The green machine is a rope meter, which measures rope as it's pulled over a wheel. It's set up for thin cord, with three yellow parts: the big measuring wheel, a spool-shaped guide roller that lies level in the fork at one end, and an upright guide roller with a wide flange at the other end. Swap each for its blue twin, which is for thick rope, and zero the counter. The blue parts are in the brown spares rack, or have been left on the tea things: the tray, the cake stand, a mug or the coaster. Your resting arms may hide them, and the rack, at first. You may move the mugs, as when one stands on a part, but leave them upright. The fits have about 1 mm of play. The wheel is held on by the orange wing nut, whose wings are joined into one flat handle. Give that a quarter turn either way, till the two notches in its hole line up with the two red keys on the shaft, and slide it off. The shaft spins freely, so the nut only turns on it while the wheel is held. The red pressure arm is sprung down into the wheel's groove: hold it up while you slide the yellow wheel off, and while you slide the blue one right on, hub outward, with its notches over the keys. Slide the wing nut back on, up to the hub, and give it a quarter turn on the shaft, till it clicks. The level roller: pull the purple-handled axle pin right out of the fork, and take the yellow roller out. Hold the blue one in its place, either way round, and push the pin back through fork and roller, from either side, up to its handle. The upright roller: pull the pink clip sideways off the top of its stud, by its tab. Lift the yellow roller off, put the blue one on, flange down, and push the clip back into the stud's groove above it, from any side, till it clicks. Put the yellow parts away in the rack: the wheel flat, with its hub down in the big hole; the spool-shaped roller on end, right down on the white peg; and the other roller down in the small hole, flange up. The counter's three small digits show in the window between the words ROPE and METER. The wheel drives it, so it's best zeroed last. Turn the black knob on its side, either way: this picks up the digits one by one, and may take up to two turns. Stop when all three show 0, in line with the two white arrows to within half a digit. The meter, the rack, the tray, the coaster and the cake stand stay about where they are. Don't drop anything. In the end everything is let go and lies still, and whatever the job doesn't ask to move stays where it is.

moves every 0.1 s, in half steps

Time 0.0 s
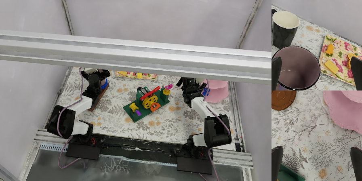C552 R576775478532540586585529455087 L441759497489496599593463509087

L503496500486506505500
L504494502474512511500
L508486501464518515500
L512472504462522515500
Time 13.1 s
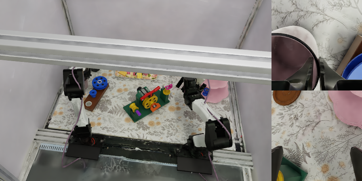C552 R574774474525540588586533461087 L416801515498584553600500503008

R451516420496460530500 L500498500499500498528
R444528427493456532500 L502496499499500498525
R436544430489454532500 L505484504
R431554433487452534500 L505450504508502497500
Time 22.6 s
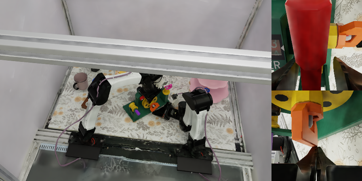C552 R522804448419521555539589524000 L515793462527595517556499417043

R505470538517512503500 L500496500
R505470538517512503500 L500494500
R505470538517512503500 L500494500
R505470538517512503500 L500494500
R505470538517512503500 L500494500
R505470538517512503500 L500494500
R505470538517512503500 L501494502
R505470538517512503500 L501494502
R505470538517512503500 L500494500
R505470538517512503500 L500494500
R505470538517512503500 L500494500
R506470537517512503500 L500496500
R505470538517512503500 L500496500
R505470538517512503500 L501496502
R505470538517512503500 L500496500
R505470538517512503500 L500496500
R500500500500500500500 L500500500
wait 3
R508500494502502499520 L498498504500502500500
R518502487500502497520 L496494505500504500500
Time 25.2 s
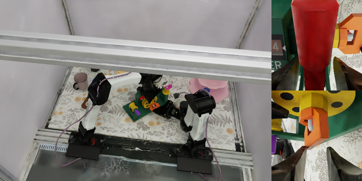C552 R525800451423518561541587527029 L515793462527595517556499417043

R522488511514514488509 L500494503
R510502503506508488505 L501494502
R503516493499502491500 L501496502
R494520492497498492500
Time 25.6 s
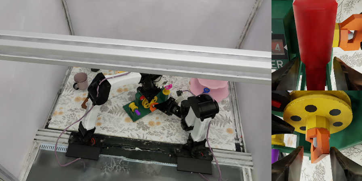C552 R527797455429515569546584529035 L515792462528595517555498416043

R486520490495494493500
R480520489495490493500
R482524488494490495500
R485526486494490495500
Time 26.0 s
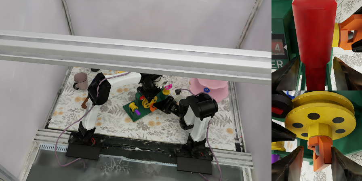C552 R525797457429515569546583530035 L515792462528595516555498416043

R485530482491490494500
R483524483494490495500
R486516483495490496500
R491518480495492496500
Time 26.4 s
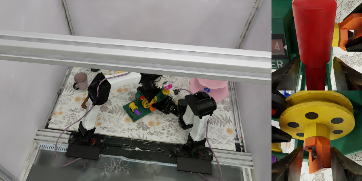C552 R524798457428516568547583529035 L515792462528595516555498416043

R493516480495492496500
R493516480495492496500
R493514480495492496500
R493514480495492496500
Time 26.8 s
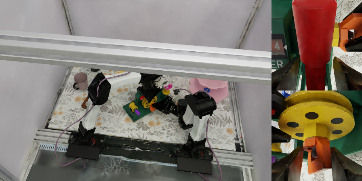C552 R523798457428516568547583529035 L515792462528595516555498416043

R493514480495492496464
R497512482496492498464
R498510484498494497467
R498510484496494498467
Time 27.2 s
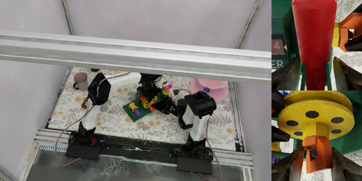C552 R523799457428517568547583529033 L515792462528595516555498416043

R497510485496494498467
R497510485496494498490
R497510485496494498490
R497510485494494499490
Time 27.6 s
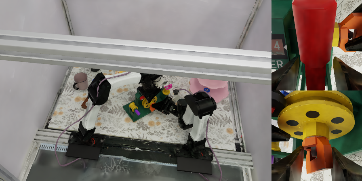C552 R523799457428517568548582530033 L515792462528595516555498416043

R498510487494494499490
R498510487493496500490
R498510487493496500490
R498510487493496500490
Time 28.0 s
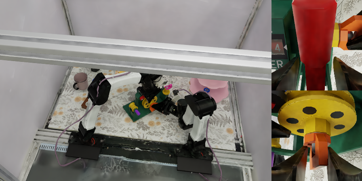C552 R523799455427518566547583530018 L515792462528595516555498416043

R501508494496500501476
R501502502498502501488
R501502502498502501488
R501502502498502501488
R501502502498502501514
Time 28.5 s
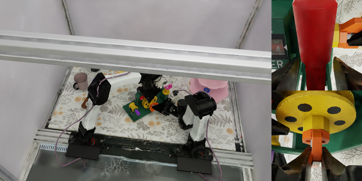C552 R523800455426518565547583530012 L515792462528595516555498416043

R501502502498502501510
R501502502500502500509
R503490515506506501500
R504478524511508502500
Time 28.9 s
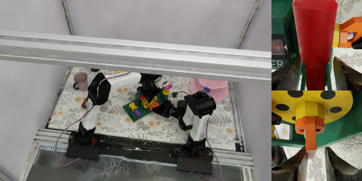C552 R522803452425522562547584527022 L515792462528595516555498416043

R504478524511508502500
R505478521510506503500
R504478517506506505500
R503480515505504507500
R500482507505502507500
R500484507505502504500
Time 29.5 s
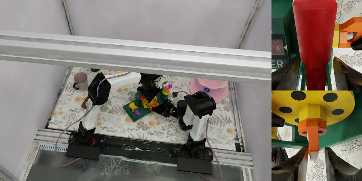C552 R522802452425521563546585527022 L515792462528595516555498416043

R500488507
R502490506
R502492506
R502492506504500502478
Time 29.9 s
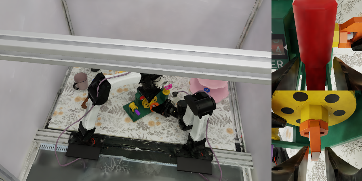C552 R522801453425520563545585527018 L515792462528595516555498416043

R502492506504500502478
R502492506504500502487
R502494506503502500491
R502494506503502500491
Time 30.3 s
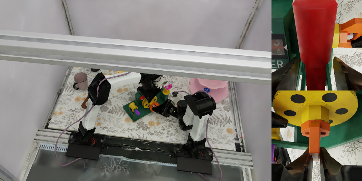C552 R522801452424520562545585528009 L515792462528595516555498416043

R502494506503502500491
R502494506
R502494506
R502496506
R502494506
R502496506
R502496506
R502496506
R501496504
R501496504
R501496504
R501496504
R501496504
R501496504
R500496503 L500500500500500500460
R497498500 L500500500500500500460
L500500500500500500471
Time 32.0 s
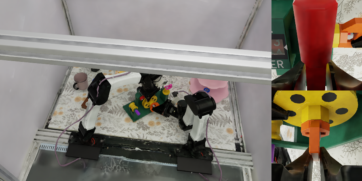C552 R522801452424520562545585528009 L515792462528595516555499416022

L500500500500500500479
R500504500504500495491 L500500500500500500479
R503508500505500489491 L500500500500500500479
R503510500506502484491
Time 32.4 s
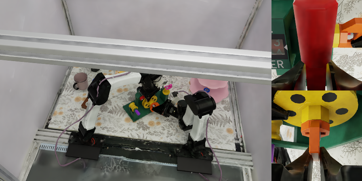C552 R522801453424520562545584528009 L515792462528595516555499416022

R503514500508502480491
R506514501510502473491
R506514501512502472491
R506514501513502469491
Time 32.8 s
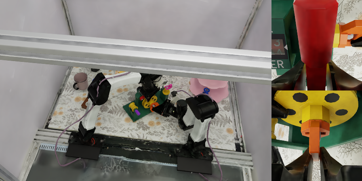C552 R522801453426522564552579533009 L515792462528595516555499416022

R508516501514502468491
R508514501516502467491
R508514501516502464491
R510512503516502464491
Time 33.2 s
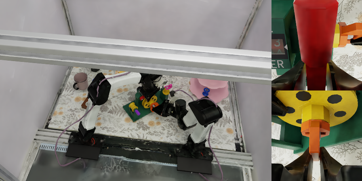C552 R522802453430526566562569538009 L515792462528595516555499416022

R510512503518502463491
R510512503518502463491
R511512505520502462491
R511510505520502459491
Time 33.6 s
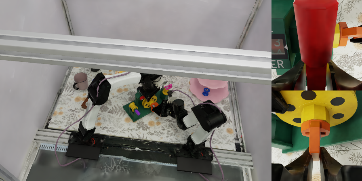C552 R523802453433529568569558543009 L515792462528595516555499416022

R511510505520502459491
R512508506522502458491
R512506506522502458491
R512504506523502457491
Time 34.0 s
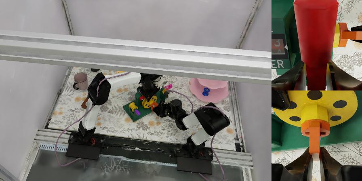C552 R523802453439533572578539549009 L515792463528595517555499416022

R512504506523502457491
R512502506523502457491
R512500506524502458491
R510498508524504458491
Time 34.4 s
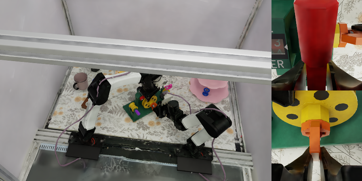C552 R524802453444534575583520552009 L515792463528595517555499416022

R510498508524504458491
R510496508524504458491
R510494508524502458491
R510492508523502459491
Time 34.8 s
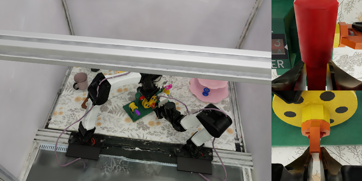C552 R524802454450535579585500553009 L515792463528595517555499416022

R509492509524502458491
R509492509526502460491
R509490509526502460491
R507488510527504462491
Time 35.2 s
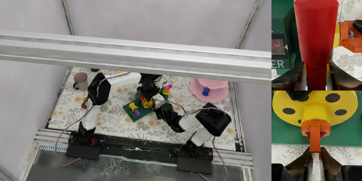C552 R524802454456535583583480553009 L515792463528595517555499416022

R506488508527502462491
R505488507527502462491
R503488505525502463491
R500490503522500465491
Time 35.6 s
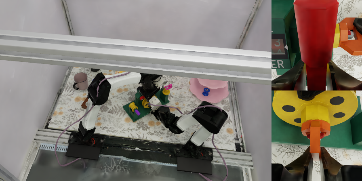C552 R525802454461533586578462550009 L515792463528595517555499416022

R500492503520500466491
R500494503518500470491
R498496501516500474491
R497496500512498482491
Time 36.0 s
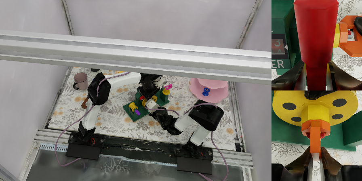C552 R525802454466530589573448546009 L515792463528595517555499416022

R496496501508498487491
R494496499504496492491
R494496499504496495491
R493496497
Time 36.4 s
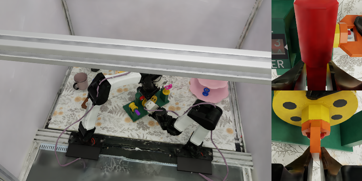C552 R525802454466530589571446545009 L515792463528595517555499416022

R493496497
R493496497
R494496499
R497498500
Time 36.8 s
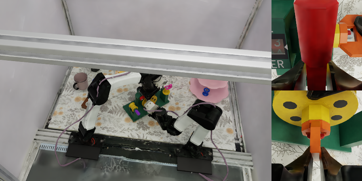C552 R525802455466530589570444545009 L515792463528595517555499416022

R497496500
R498498501
hold
hold
hold
R497498500
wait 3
R502498496498502501491
R508500490
R515502482
R520504473498504497491
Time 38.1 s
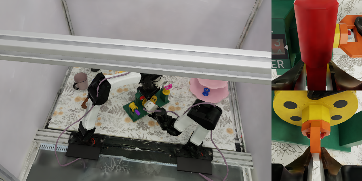C552 R525801454467530590569443544009 L515792463528595517555499416022

R530506462495502496491
R538510454495502496491
R532494458496500501491 L500500500500500500523
R521480468499500506491 L500500500500500500523
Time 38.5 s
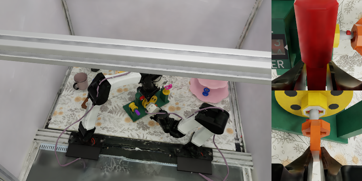C552 R528798450466527590570444543009 L515792463528595517555499416032

R528486470487512509491 L500500500500500500521
R542518463468520503491
R558556457451526496491
R568582454441530490491
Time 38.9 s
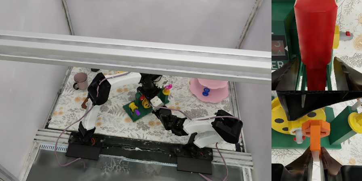C552 R528786449469522593584460537009 L515792463528594517555499416044

R577600453436530486491 L482476488498500504500
R581606452432530484491 L466452480496500508500
R571596455443522481491 L465450478496500508500
R571586455444524486491 L479424488500500500500
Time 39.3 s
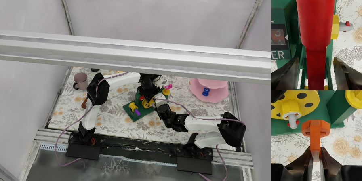C552 R533789447480537591590471532009 L513789461526595516555499416044

R566584451443522489491 L492408496505500494500
R560578453448518488491 L496422498505500494500
R557574453449516490491 L522436514509500489500
R556574448449514490491 L543454526513500484500
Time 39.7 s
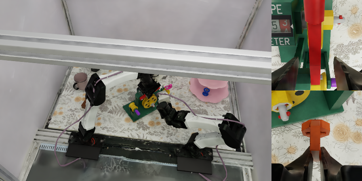C552 R536791447486546588594479526009 L514780461530594518555499416044

R556572448447516491491 L566462539517502479500
R558570447445520495491 L582480550518500477494
R559568444441522495491 L593496559518500477494
R556570444444518493491 L580508554516500481500
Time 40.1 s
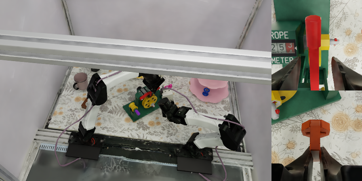C552 R540792447492556582598490517009 L524775467541588525554498416038

R558572440438518495491 L558522540510498490500
R558572437436520499491 L537530525505498497500
R561570437431526502491 L525524519
R558568433427528505491 L519520516
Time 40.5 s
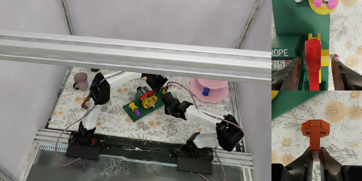C552 R545793448497567574600499505009 L528777470543586526554498416038

R553568429426526506491 L515514514
R551566423424526507491 L514510512
R547562421424526510491 L514510512
R543560418423528512491 L512508511
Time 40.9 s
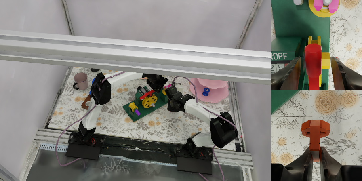C552 R550796449501579561599507490009 L529779470543586526554498416038

R540556418423528515491 L509502509504498499462
R536554416422528518491 L505496507503500498462
R531548415422528518491 L502492503503500498476
R525544414422530521491 L504492499500502497483
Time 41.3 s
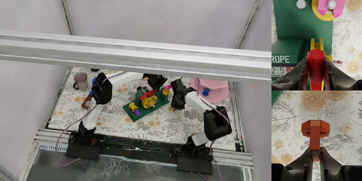C552 R555798451501589545595513473009 L529780472542587527555500416018

R522540413421530524491 L504492499500502497483
R518538411421532524491 L504492499500502497483
R516534411421532526491 L511476505508502484490
R508528411421532526491 L519460509518500473490
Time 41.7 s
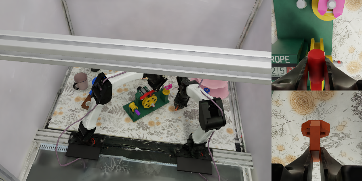C552 R558801453498595531589516458009 L529780472542587527555500416018

R506524411420532529491 L516450508522500465490
R502518413420534529491 L513442508526500460490
R498514413420536532491 L502444499522500462490
R493510414418536533491 L493452493519500467490
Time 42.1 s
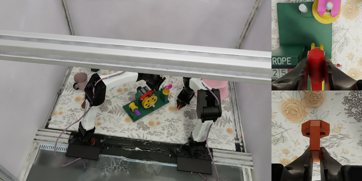C552 R563804456491599512579515440009 L529776471553577534554500416018

R487508416419538535491 L495462493513500476490
R484504418418538536491 L497472495508500484490
R477512416430530532491 L497478495504498492490
R475514415441522527491 L498480497504498492490
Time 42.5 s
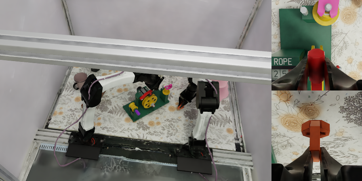C552 R565808459483598499568511428009 L528775471557573537554500416018

R470508409449514521491 L497480495504500492490
R470508409454510518491 L498480497504500492490
R472512407454508518491 L498482497503500493490
R474516404453508516491 L499484496
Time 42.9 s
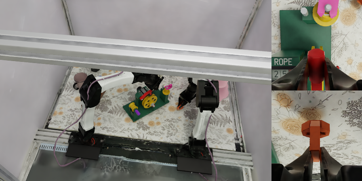C552 R564809460481598498567512426009 L528774471559572537554500416018

R473520399451508517491 L498486497
R474520394450508516491 L499486496
R474512396451508517491 L500488497
R474510396451508517491 L500492497
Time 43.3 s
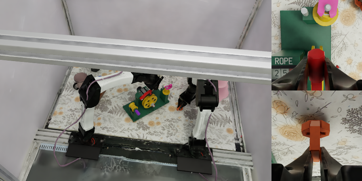C552 R564812460481598497567511426009 L528773471559571538554500416018

R474510396453508516491 L502494499
R475508395452508515491 L502494499
R475506395450508516491 L502494499
R475502398450508516491 L500494500
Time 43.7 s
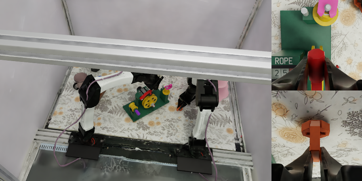C552 R564813460480598498566512426009 L528773471559571538554500416018

R475502398452508515491 L500494500
R475502398452508515491 L500496500
R475502398452508515491 L502496499
R478502398452506515491
R481502403455504512491
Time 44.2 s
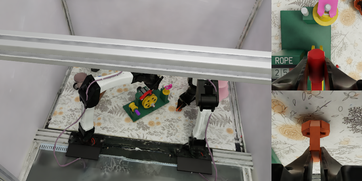C552 R563813459476597497563513423009 L528773471559571538554500416018

R488502410459500507491
R489502412459498504491
R491502411460498502491
R492502413460498502491
